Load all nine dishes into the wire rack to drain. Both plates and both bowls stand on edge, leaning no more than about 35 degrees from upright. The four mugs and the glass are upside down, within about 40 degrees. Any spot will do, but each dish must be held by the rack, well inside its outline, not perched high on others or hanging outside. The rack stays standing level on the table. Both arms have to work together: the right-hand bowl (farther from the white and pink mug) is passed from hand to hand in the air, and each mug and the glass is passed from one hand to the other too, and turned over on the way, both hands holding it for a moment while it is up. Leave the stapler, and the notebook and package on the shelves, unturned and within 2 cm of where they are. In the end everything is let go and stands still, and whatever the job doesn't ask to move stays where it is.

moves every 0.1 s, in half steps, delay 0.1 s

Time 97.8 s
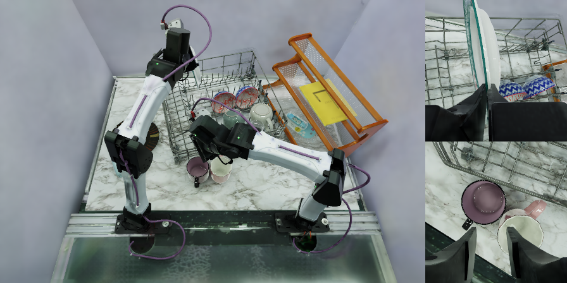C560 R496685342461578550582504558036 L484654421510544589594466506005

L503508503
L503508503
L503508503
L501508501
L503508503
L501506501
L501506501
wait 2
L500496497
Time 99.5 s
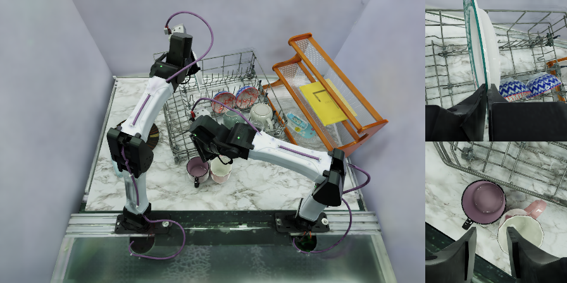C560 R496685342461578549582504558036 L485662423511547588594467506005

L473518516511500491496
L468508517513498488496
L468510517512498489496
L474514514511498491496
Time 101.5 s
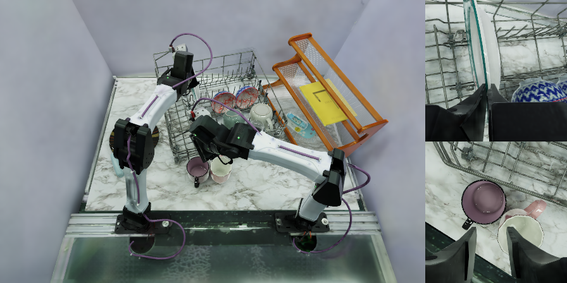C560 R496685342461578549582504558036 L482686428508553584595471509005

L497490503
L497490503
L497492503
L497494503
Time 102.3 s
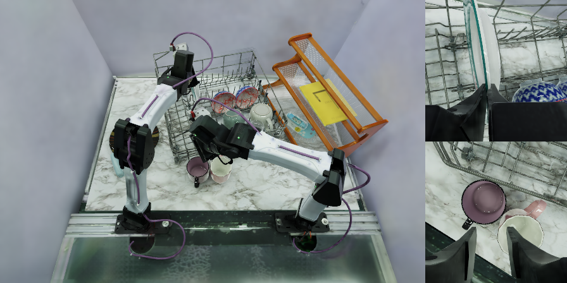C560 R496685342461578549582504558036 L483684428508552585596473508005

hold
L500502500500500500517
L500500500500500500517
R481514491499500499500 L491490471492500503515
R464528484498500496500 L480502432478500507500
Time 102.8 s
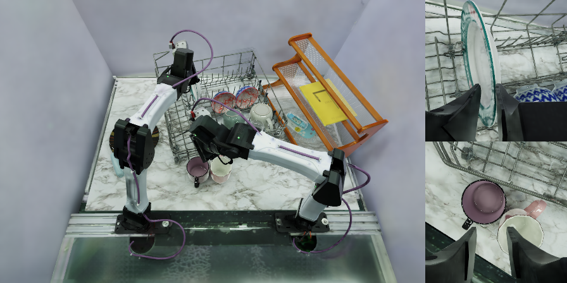C560 R496685342461578549582504558036 L483680430508548587595471507020

R436552470497496492500 L486466416475502502540
R414574467496496486500 L495414412481506491540
R405582483498498490500 L507396399481508470533
R408576498501500496500 L514408382479512455507
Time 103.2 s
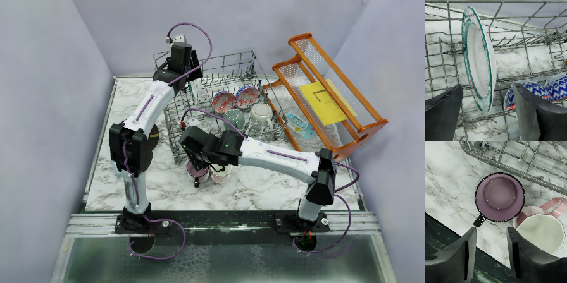C560 R489693335462581545579503562036 L482668425509547588595469506060

R441562515503504500500 L517458363467516444500
R460548521506504502500 L524492361461520439500
R473526524506506505500 L526526365452522436500
R481520521506506502500 L525544372448522435500
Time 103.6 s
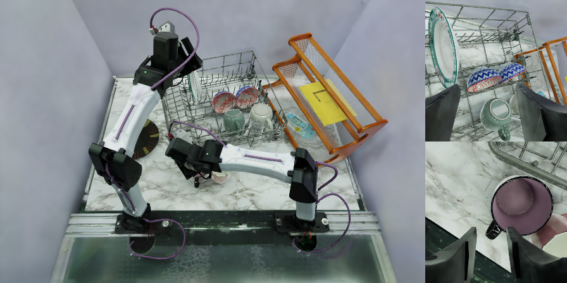C560 R482702333464583543577501563036 L486647409528539588584445498065

R490520518506504500500 L524544377448520435500
R491522516504504498500 L525536375451520435500
R493522517504504498500 L521522385457520440500
R494522516503504497500 L518516396461518444500
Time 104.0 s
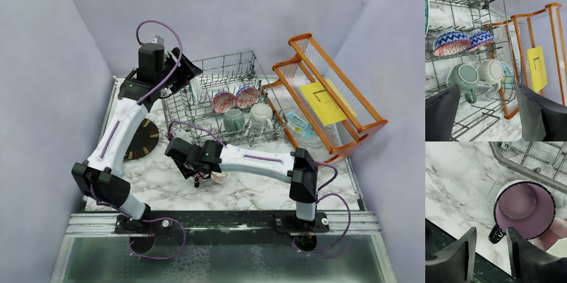C560 R481702334463582543578502563036 L488646393546539579564423501065

R495522514503504497500 L515524417465516458500
R498520511 L512540433465512467500
R501510508 L510550455468510479500
R502500507 L505558473470508489500
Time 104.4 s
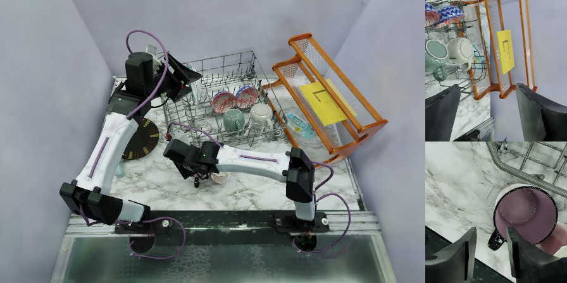C560 R480705335464582545578500562036 L490640382558532575546411501065

R502496504 L502558483473506495500
R501496501 L499560489474504499500
R501496499 L499562489474504499500
R500496497 L498562487474504499500
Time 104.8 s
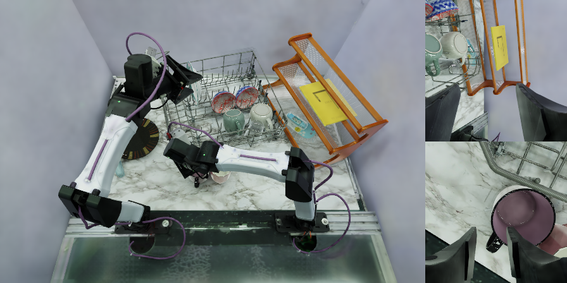C560 R480705336465582545579500562036 L490640380561531573543410502065

R500496497 L496556489477504501500
R500496497 L498540490483502501500
R500496497 L499522492489502501500
L501516496493500502500
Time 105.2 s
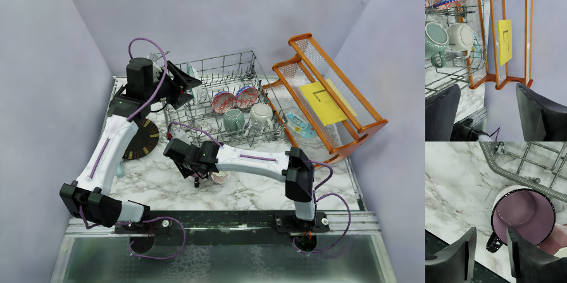C560 R480705336465582545579500562036 L490646379562536570543410509065

L500510497
L500504500
hold
hold
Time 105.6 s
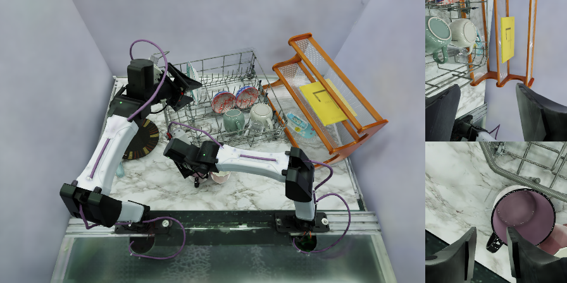C560 R480705336465582545579500561036 L490647378562539569543410512065

hold
hold
hold
hold
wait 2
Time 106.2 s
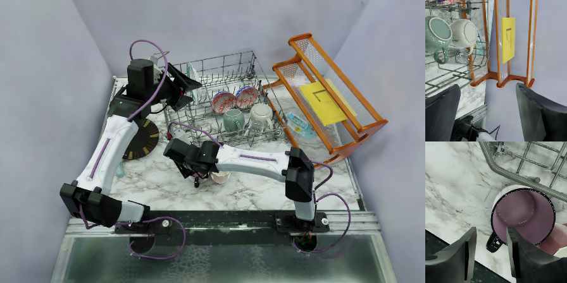C560 R480705336465582545579500561036 L490648379561539569543411512065

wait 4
R499496501
R493510502502502504500
R489524504503504505500
R489544504502504504500
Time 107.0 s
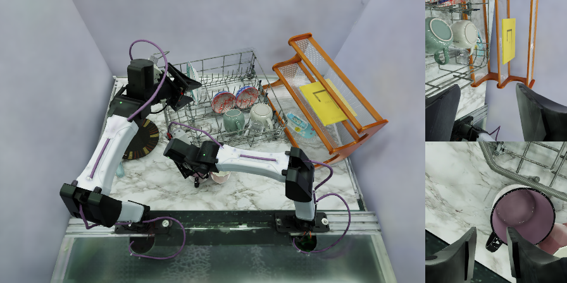C560 R480706336465582545579500561036 L489648379561539569543411512065

R493560505
R496560504
R496558504
R496556504
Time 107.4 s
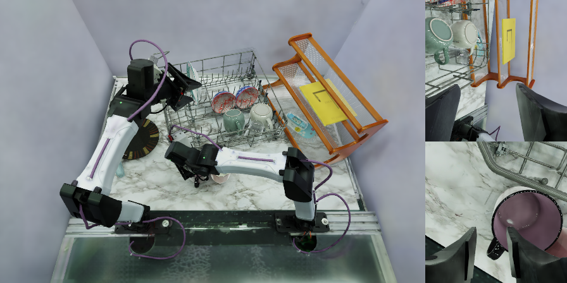C560 R480710336464581546580501560036 L489648379561539569543411512065

R499556504
R500552503
R499546504
R500546503
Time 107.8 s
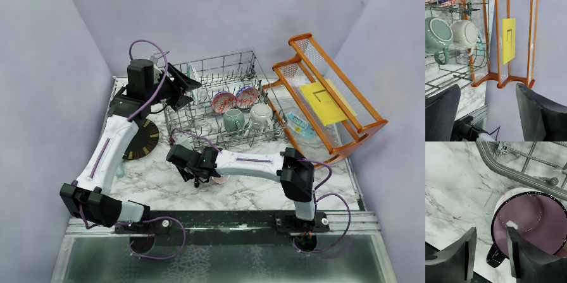C560 R480714336463581546580502560036 L489648379561539569543411512065

R503548503500502494500
R504552501499502492500
R504552501499502492500
R504546501500502494500
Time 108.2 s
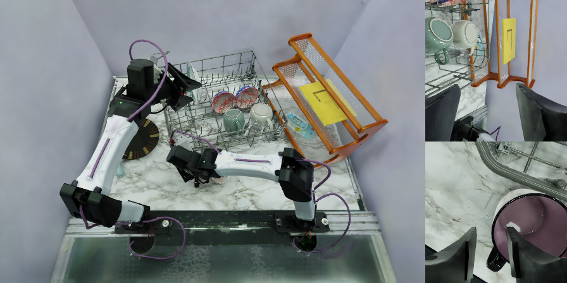C560 R479716336463581546580502560036 L489648379561539569543411512065

R506540502
R506536502
R504532501
R504530501
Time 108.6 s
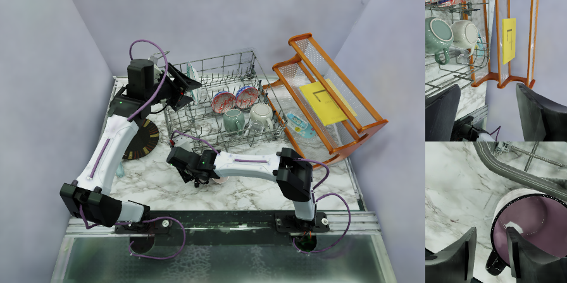C560 R479718336464581546580502560036 L489648379561539569543411512065

R504530501
R506528502
R504522501
R501512501
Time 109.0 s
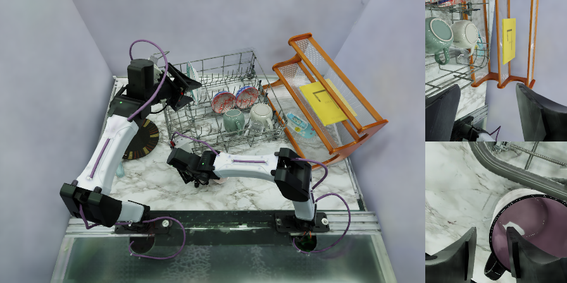C560 R480720336465581546580501560036 L489648379561539569543411512065

hold
hold
hold
hold
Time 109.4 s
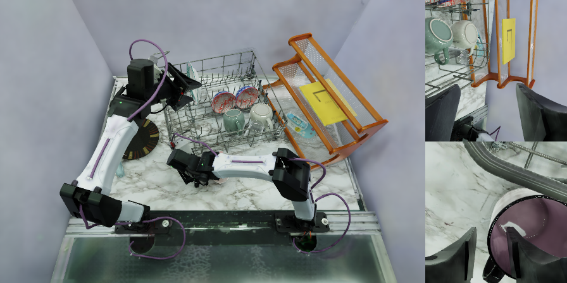C560 R480722336465582546580500559036 L489647379561539569543411512065

R500498500500500500464
R500498500500498500464
R502476489500502497477 L505492470496506486500
R506456476498502493495 L511484440494512473500
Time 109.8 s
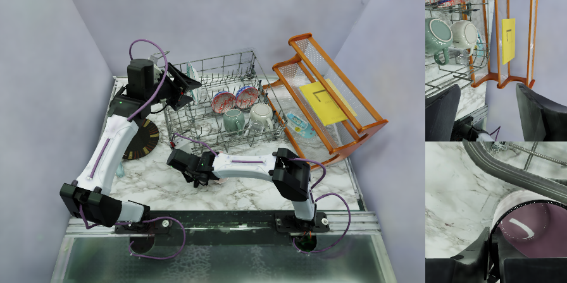C560 R480721336465581547581500559006 L490647379561539569543411512065

R491428462503504497495 L510484399489518461500
R470400452510506506495 L506488366484522454500
R453396421521502524495 L501490354484522451500
R451408390528500538495 L497494353483522450500
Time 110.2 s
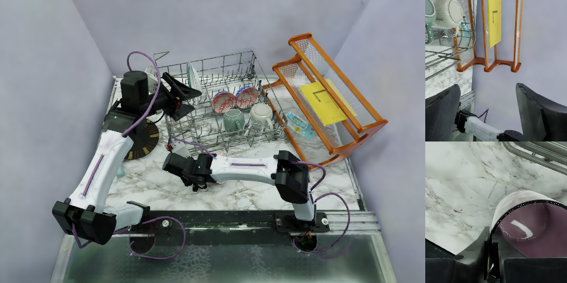C560 R478716329467582547581499559006 L491645365571530564530405511065

R488400377524498548495 L495502370480522456500
R520372381519498563495 L495508386479520460500
R542318441515506577495 L496514417481516470500
R545278494511512590495 L498524436482512476500
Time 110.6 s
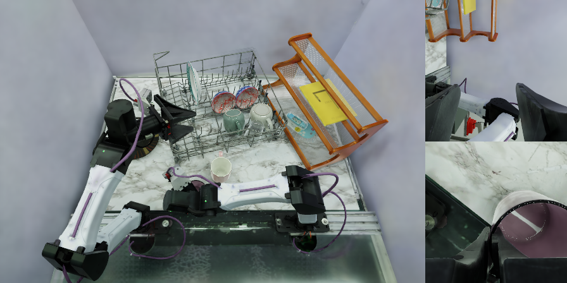C560 R480713306455575549575503566006 L489643345581516556512401511065

R541270539503514593495 L499522465484508485500
R543284551498510589495 L499520483485504490500
R551310569495508584495 L501522499486502495500
R557330575495504578495 L500526503487502497500
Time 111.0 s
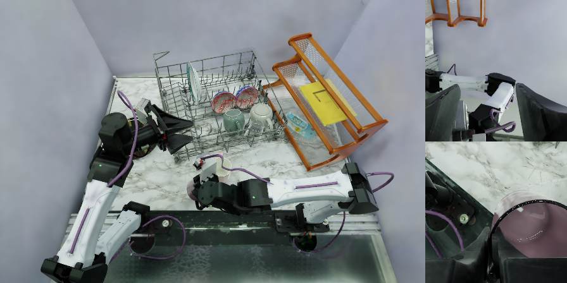C560 R489686309433553553573531561006 L489642337585510552504401512065

R563340577495500578495 L500526503487502499500
R563336577498496581495 L500528503487500499500
R562326581504496589495 L497524503487500499500
R560314583509496596495 L499518501490500499500
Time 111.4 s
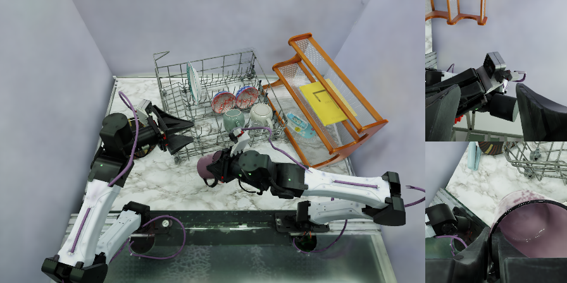C560 R502671325426535557566554552006 L489643338585511551504401514065

R546312584512494598495 L497508500
R532310582515492601495 L501504499
R504324571517486598495
R485340559517480595495
